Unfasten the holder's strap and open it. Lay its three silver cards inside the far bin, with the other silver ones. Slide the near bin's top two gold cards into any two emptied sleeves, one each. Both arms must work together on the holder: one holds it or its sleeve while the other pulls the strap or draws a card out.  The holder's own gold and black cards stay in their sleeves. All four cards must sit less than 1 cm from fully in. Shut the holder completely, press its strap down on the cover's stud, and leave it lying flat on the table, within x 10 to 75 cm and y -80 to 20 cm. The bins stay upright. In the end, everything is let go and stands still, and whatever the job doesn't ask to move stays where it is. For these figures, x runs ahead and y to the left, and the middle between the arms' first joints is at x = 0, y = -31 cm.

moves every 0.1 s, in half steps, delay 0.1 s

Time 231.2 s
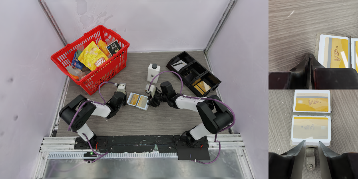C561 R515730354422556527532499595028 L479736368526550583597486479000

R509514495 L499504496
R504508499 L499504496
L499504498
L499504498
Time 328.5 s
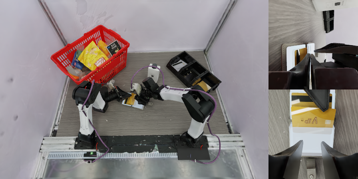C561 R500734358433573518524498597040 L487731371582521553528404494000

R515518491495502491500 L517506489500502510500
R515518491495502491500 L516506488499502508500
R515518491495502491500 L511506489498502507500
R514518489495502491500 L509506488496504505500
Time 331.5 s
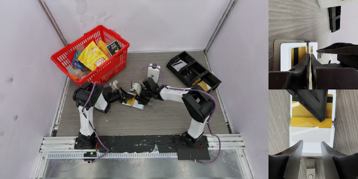C561 R500734358434573518524498597040 L492733369580527553535407494001

R514518489495502491500
R514518489495502491500
R514518489495502491500 L504498499
R514518489495502491500 L509496498503500500500
R514518489495502491500 L512496499
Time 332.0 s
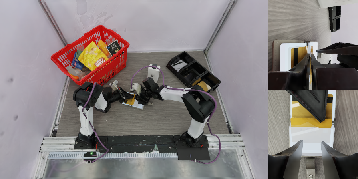C561 R500734358434573518524498597040 L492733369580527553535407494001

R514518489495502491500 L516496498
R514518489495502491500 L519496495501500502500
R514518489495502491500 L522496496
R514518489495502491500 L500500500
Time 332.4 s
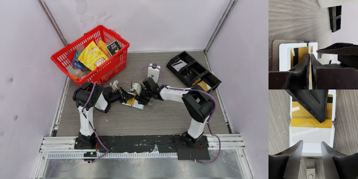C561 R500734358434573518524498597040 L492733369580528553536407493001

R514518489495502491500
R514518489495502491500
R514518489495502491500
R514516489495502491500 L502498499
R513514490495502491500 L502496499501502502500
R510510490495502491500 L502494499
R508508491495502491500 L500492497
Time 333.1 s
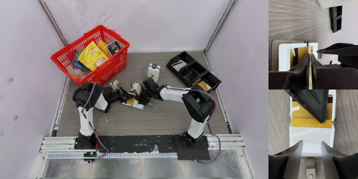C561 R500734358434573518524498597040 L492733369580528553537408493001

R508508491495502491500 L505492496502502503500
R508508491495502491500 L508492497
R509508493495502491500 L512492496
R509508493495502491500 L516492495502502503500
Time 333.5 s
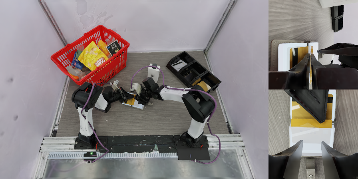C561 R500734358434573518524498597040 L492733369579530553539408493001

R509508493495502491500 L519494495
R508508491495502491500 L519494495503500500507
R508508491495502491500 L515492496
R509508493495502491500 L510492497
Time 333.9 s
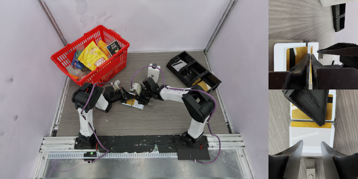C561 R500734358434573518524498597040 L494734368579531553541409493002

R511508491495502491500 L509492498
R511508491495502491500 L509492498
R508508491495502491500 L509492498
R509508493495502491500 L509492498
R511508491495502491500 L506492498
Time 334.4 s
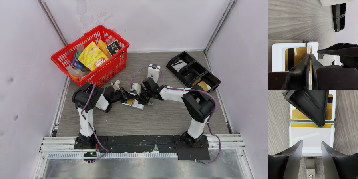C561 R500734358434573518524498597040 L494734368579531553541409493002

R511508491495502491500 L506492498
R508508491495502491500 L506492498
R508508491495502491500 L506492498
R509508493495502491500 L504492499502502496514
R509508493495502491500 L503494500502502496505
R509508493495502491500 L500494500
R508508491495502491500 L492500503
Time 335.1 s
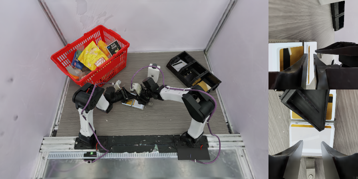C561 R500734358434573518524498597040 L495734367579531553541409492005

R509508493497502492500 L486494505
R511508494497502492500 L481492507
R511508494497502492500 L469482509
R511508494497502492500 L461472508
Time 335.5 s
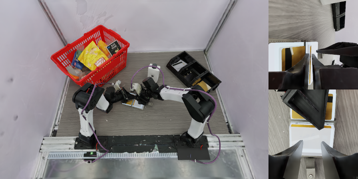C561 R500734358434573518524498597040 L495734367579531553541409492005

R509508493497502492500 L452464507505498506500
R509508493497502492500 L449460506512496516500
R508494497497502492500 L452472500516492531500
R506482498497502492500 L449496496517488542500
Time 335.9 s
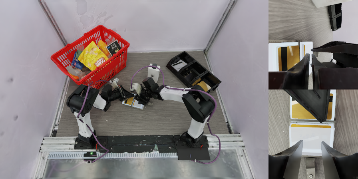C561 R501734358434573518525498597040 L492726368580529553541410487004

R507470499496502495500 L445520497514482550500
R502458503 L444530496513480556500
R510454500505502519493 L444532496514478560500
R518452497511502537493 L442530497515478562500
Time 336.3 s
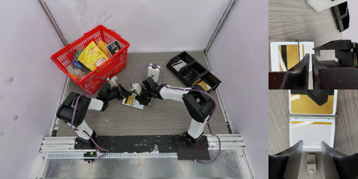C561 R503734357439577516525500597039 L488722368572536560557420479004

R525454496516502551489 L438532498515476562500
R517454502518502559494 L434532500515476562500
R489460516522498554500 L433534501516474563496
R472462522521496547500 L434534503518474562500
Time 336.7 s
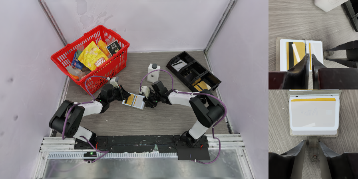C561 R514737352431569520530502595028 L485721366557545568577441475000

R466460524518494534500 L439530506512478549500
R467460520514494527500 L435534510512476549500
R469462519510496523500 L430538511514476550500
R472464516509496521500 L439532509512478541500
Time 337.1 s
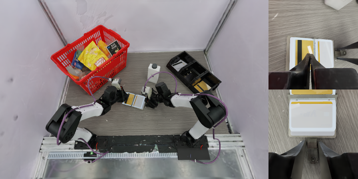C561 R512736354426563523529500596028 L481724366544550575588459476000

R475466514507496519500 L445532507511482537500
R476468511506496518500 L447532510510482530500
R479470512507498515500 L450534511509484528500
R482476509507498512500 L454534513510484525500
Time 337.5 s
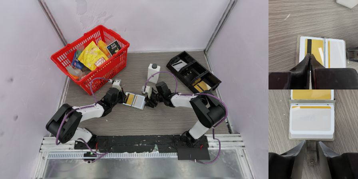C561 R511735354423560523528500596028 L479726365536551578593470476000

R488482507506498508500 L458532515510486525500
R494488505504500505500 L458530515510484523500
R498494501 L463524514509486518500
L464518513507486515500
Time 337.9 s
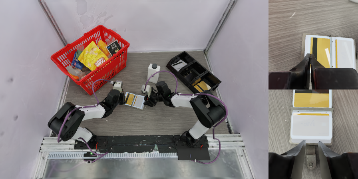C561 R509732355420556523527499596028 L477729366531551580595479477000

L467514513506488511500
L469512512505488509500
L470514510503490508500
L471516508502490509500
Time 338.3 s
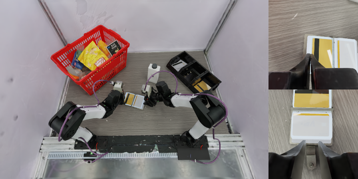C561 R509732355420556523528499596028 L476729366528550582596482478000

L475514507501492507500
L482508506501494504500
L488500507
L491500505
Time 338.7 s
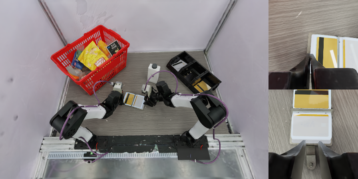C561 R509732355420555524528499596028 L474731367525550583597485480000

L494500502
hold
hold
hold
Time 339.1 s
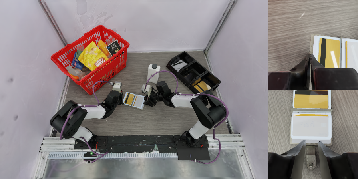C561 R509732355420555524528499596028 L473731367524550583597485481000

hold
R500506500 L500508497
R500510500 L499516498
R499510498 L499516498
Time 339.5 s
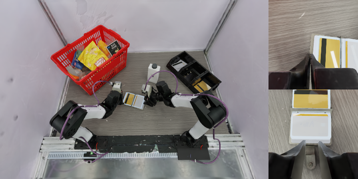C561 R509732356420556524528499596028 L473732367524550583597485481000

R499514498 L499518498
R499516498 L503512500
R498516501 L504510502
R497518502 L504512502
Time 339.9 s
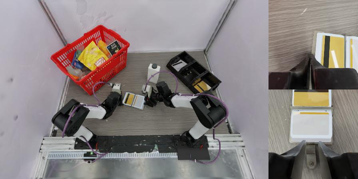C561 R510733355421557524528499596028 L472735366523551583597485482000

R494518505 L504512502
R494518505 L506508501
R494514505 L508502501
R494510505 L506502498
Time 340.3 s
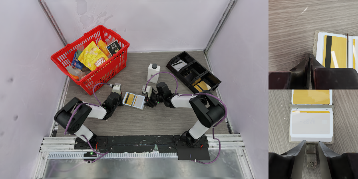C561 R510734355421557524529499596028 L472736367523550584597485482000

R494508505 L506504498
R492510503 L506504498
R494510502 L506504498
R494508502 L505504496
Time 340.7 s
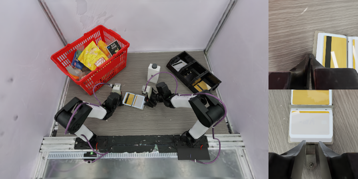C561 R510735355421556524529499596028 L472736367523550584597485482000

R496504501 L505504496
L502502496
L502504496
hold
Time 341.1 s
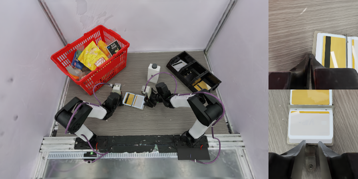C561 R509735356421556524529499596028 L472736367524550584597485481000

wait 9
R497500500 L500504497
R494500502 L499508498
R490500503 L499506498
R486498505 L499506498
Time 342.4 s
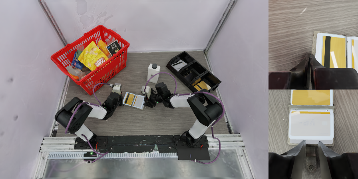C561 R509736355421556524528499596028 L472736367524549584597484481000

R485496507 L498506497
R482498509 L498508497
R486498508 L498508497
R491498507 L498506497
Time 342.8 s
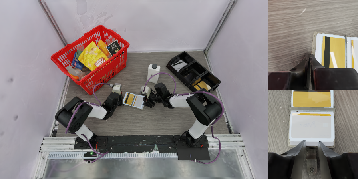C561 R507736355420556524528499596028 L472736367524549584597484481000

R493498508 L499506496
R495498506 L499508496
R495498506 L499506496
R495498506 L498506497
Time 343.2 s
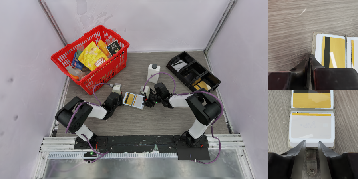C561 R507736355420556524528499596028 L472736367524549584597484481000

R495498506 L498506497
R495498506 L498506497
R495498506 L499506496
R495498506 L499506496
R495498506 L498506497
R495498506 L498506497
R495498506 L498506497
R495496506 L499506496
R495492506 L498506497
R491492507 L498506497
R489492509 L498506497
R487492510 L498506497
R486492511 L499506496
R487492510 L499506496
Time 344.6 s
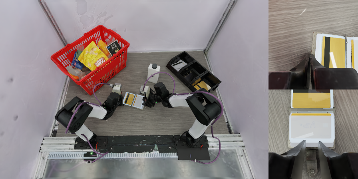C561 R507736356421557524529500596028 L472736367524549584597484481000

R487492510 L499506496
R487492510 L498506497
R487492510 L498506497
R487492510 L498506497
R487492510 L498506497
R487492510 L498506497
R487492510 L499506496
R487492510 L499506496
R487492510 L499506496
R493490508 L498506497
R498490507 L498506497
R499490506 L498506497
R505490504 L499506496
R511488501 L499506496
R511488501 L498506497
R510488500 L498506497
R509488498 L498506497
R509488498 L499506496
R509488498 L499506496
R509488498 L499506496
R509490498 L498506497
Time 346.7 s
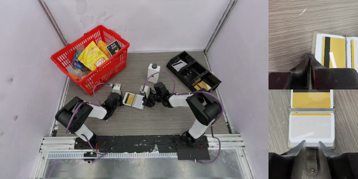C561 R507735356421557524529500596028 L472736367524549584597484481000

R504492499 L498506497
R500496497 L498506497
L498506497
L498506497
